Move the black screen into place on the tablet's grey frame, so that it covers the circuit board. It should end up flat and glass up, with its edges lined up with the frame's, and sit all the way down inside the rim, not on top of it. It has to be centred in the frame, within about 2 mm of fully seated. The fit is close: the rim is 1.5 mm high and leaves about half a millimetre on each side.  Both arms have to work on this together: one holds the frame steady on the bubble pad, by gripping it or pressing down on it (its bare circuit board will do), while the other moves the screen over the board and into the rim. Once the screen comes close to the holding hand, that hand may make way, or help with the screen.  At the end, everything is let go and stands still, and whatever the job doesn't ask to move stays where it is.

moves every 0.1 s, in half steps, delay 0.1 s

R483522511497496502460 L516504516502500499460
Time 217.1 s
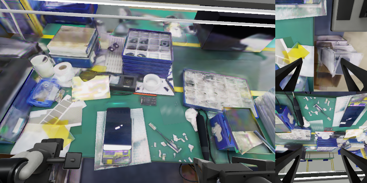C557 R547588259495583556400496497089e589585175 L437636261500600502504502400089e385550205

R467546522494492502460 L536508536505502497460
R454558525492490503460 L545512547507502496460
R469534515496494501460 L532510527505502497460
R470534513494494502462 L529510526505502497462e517510532
R459546518493492504479 L535512539506500498478e522512541
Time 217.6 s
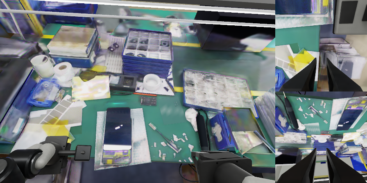C557 R541597264491584553400493493012e590584178 L443638268502600505503505400012e387555211

R450560519492488503500 L545510547508502497500
R469534511496492501500 L537502531505504497500
R469534508496494501500 L530506531505500497500
R460546512494492502500 L533512538505500497500
R449562510489488502500 L546516544507502496500
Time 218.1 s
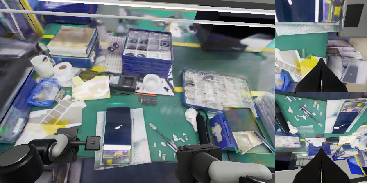C557 R532608269485586548401490488000e592580183 L450641276503600509504508400000e391558219

R467536505494492502500 L535510527505502497500
R467540501494492502500 L532510527505502497500
R456552503494492502500 L535512539506500498500
R449564503489490502500 L544514545508500497500
R467542498492492503500 L537508526505502497500
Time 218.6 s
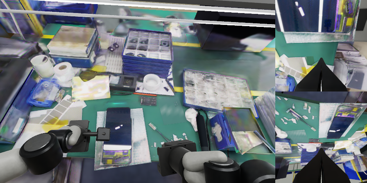C557 R523619272480588543403487481000e593574192 L457644285505599512504512401000e396565225

R468542495494492502500 L532510527505502497500
R460550501494492502500 L535514539507500496500
R449564496489490502500 L546516544507502496500
R469540497494494502500 L538510525505504497500
R471540496494494502500 L537510526505502497500
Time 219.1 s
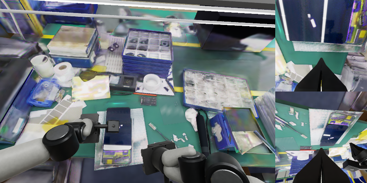C557 R513630272475590537405484475000e592567203 L464647293507598516504516401000e402570231

R459550496493492504500e484466559 L540514538507502496500
R448564491491490504500e474458577 L549516544508502494500
R467534493496492501500 L540510524504504495500
R465534490496492501500 L537510523504504495500
R459548489494492502500 L539514537507502496500
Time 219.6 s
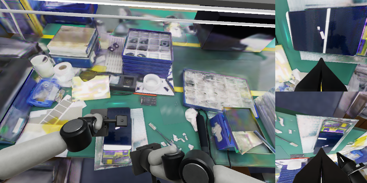C557 R505640271471591531407480470000e587561215 L471651301509598519504519402000e409575235

R453558483492490503500e457476569 L544516538507502496500
R467540486494492502500e463470556 L539510522505502497500
R474530491497494499500 L533508521505502497500
R472524494498494501500 L528508524
R474528491497496502500e464482540 L528508520505502497500
